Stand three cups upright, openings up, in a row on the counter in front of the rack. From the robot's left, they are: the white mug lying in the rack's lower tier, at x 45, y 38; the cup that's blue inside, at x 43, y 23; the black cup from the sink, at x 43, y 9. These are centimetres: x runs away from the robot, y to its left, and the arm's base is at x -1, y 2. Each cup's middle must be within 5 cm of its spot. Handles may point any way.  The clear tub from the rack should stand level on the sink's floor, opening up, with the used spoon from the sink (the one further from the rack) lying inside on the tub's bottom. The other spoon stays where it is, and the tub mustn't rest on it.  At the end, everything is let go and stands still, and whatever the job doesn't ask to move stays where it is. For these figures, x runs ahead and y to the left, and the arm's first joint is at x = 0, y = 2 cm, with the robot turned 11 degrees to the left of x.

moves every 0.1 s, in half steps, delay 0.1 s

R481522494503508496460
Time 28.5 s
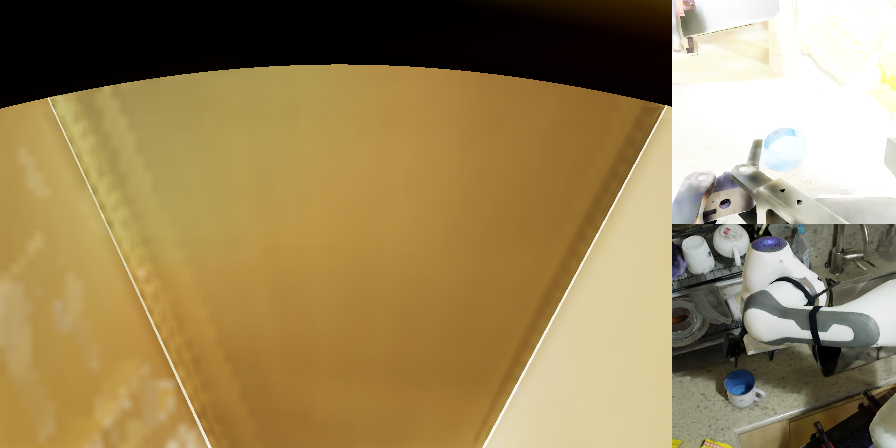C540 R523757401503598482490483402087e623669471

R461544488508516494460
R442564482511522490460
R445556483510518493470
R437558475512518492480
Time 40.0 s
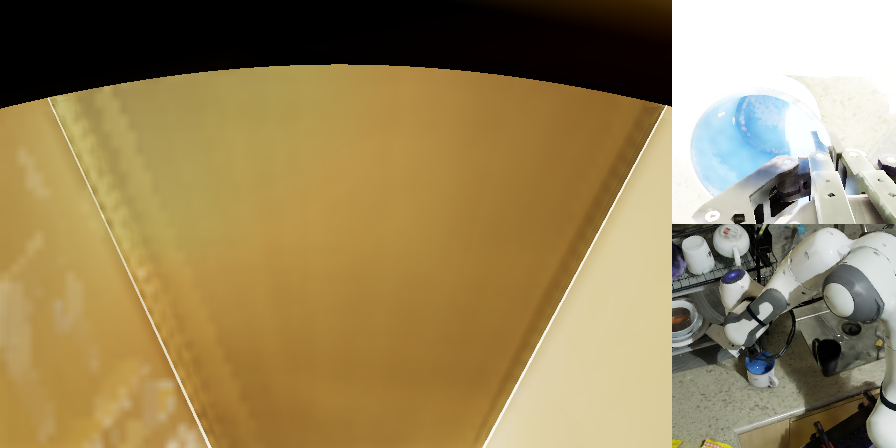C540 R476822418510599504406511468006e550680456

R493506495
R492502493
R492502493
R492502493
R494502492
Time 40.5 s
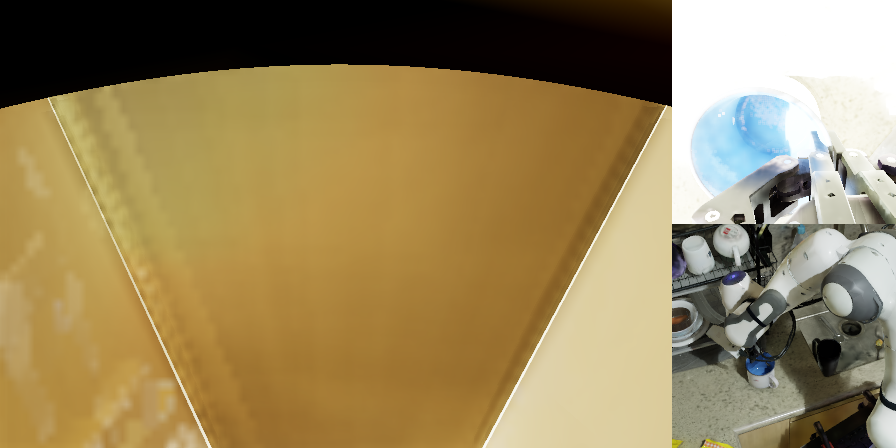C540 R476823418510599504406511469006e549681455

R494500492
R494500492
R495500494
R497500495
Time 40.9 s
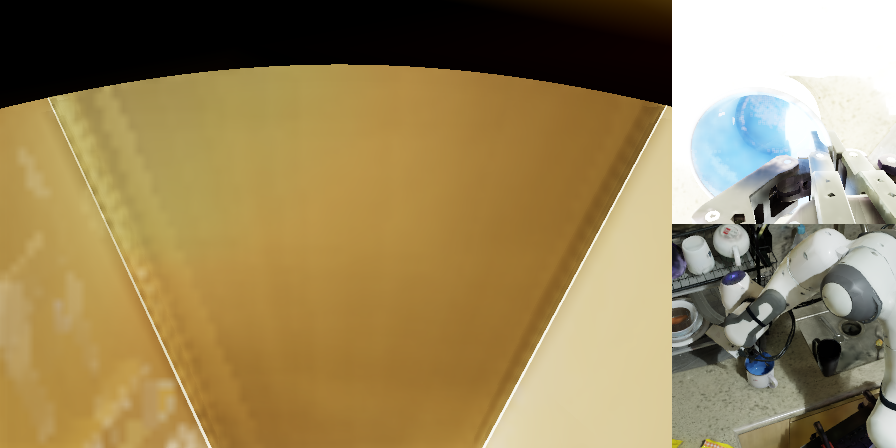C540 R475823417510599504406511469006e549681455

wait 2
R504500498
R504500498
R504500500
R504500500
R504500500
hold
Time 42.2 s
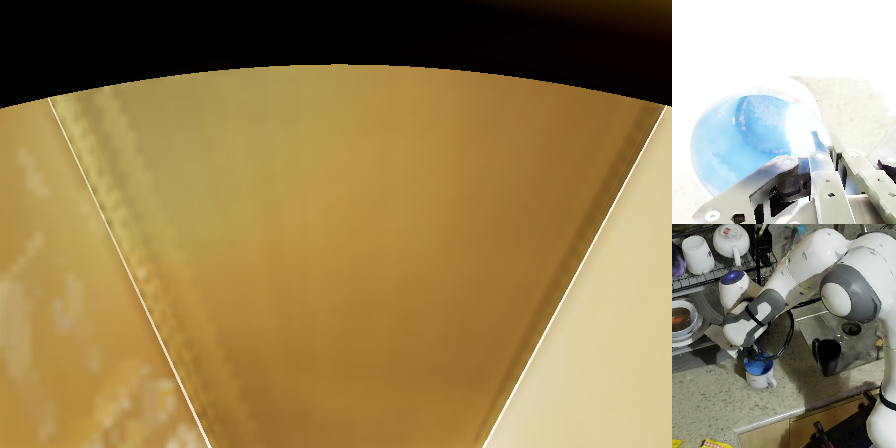C540 R475823417511599504405511469006e549681455

R499500503500500500517
R499500503500500500516
R501500502500500500507
hold
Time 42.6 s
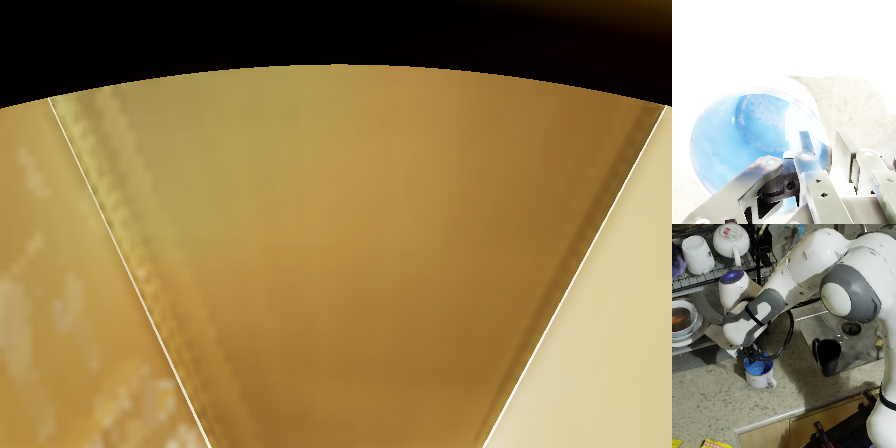C540 R475823417511599504405511469023e549681455

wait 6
R498474501
R496444500
R490418503494502505500
R485398505487504511500
R479410521477510516500
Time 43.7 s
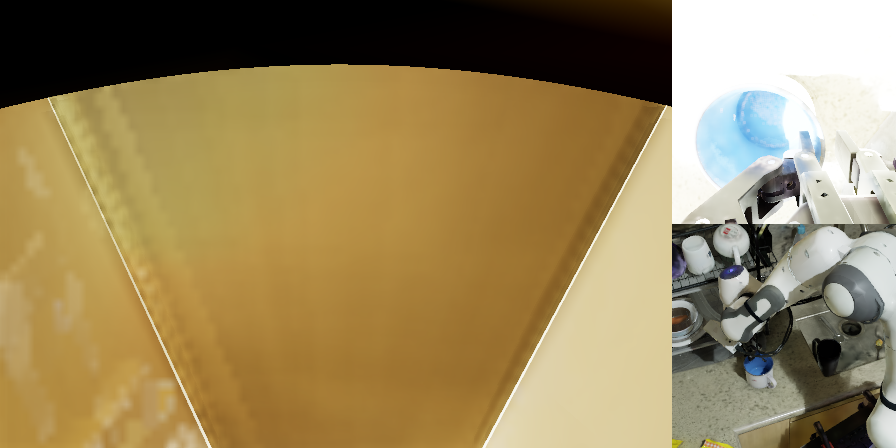C540 R473818416510599502405510471023e551679456

R480430541468516520500
R474454560463520525500
R468472571462524527500
R470480570467524534500
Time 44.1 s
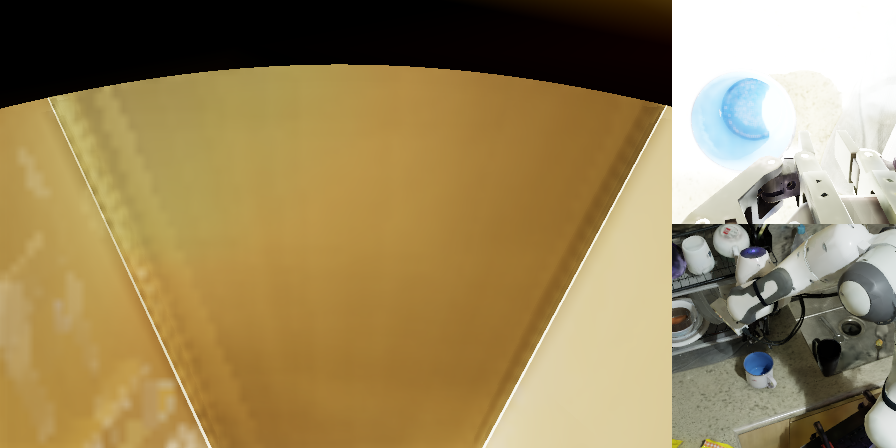C540 R468807419502599484402499479023e558675460

R471484563472524538500
R474484560478524542500
R475482559484526544500
R469484560488526535500
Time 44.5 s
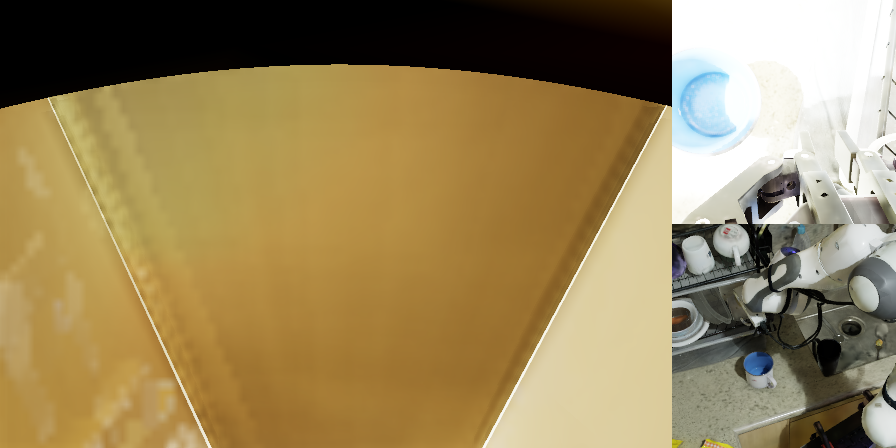C540 R461806427482593467402480495023e561673464

R467486556490524525500
R465488551491520518500
R466492544493516512500
R470494530496512511500
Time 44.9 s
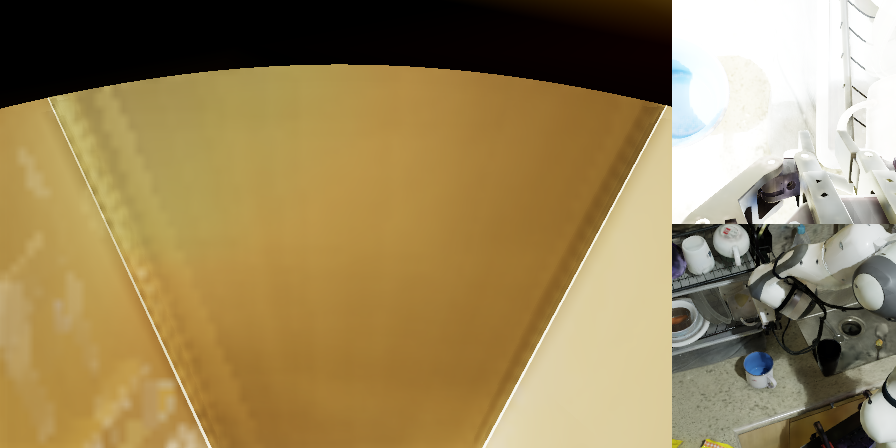C540 R458804434468587463405469509023e561672466

R471504519496510506500
R473512509496508502500
R472518507497508499500
R472522507497508499500
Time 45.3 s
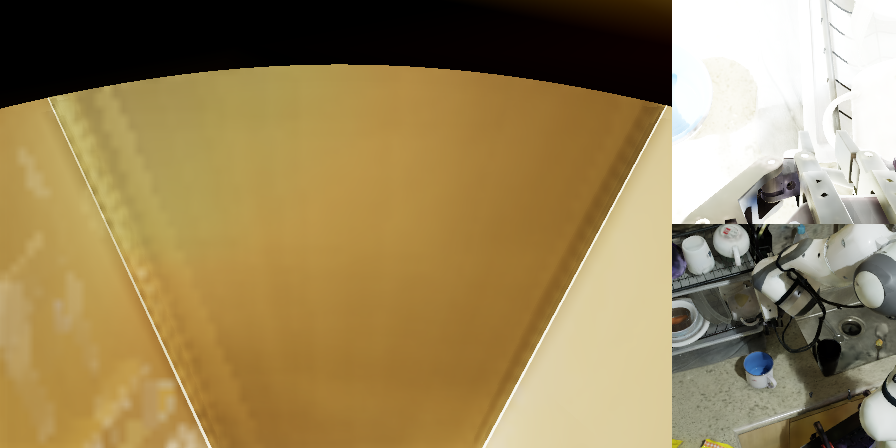C540 R455804435465585461406468514023e560673467

R472522507495508498500
R472522507495510498500
R477518507495508498500
R481512507497506499500
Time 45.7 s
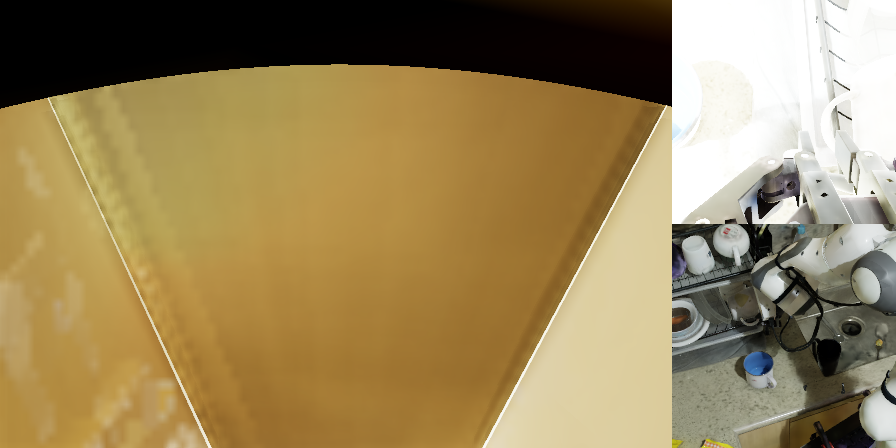C540 R453806435465584459406470517023e557675468

R484508508
R488504508
R488502508
R490502507
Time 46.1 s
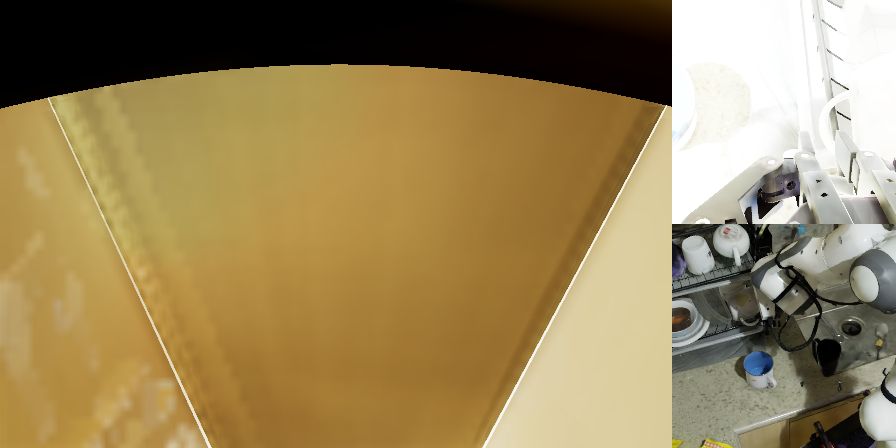C540 R452807435465584459406470518023e556675469

R492504506
R494504505
R495504504
R497502504
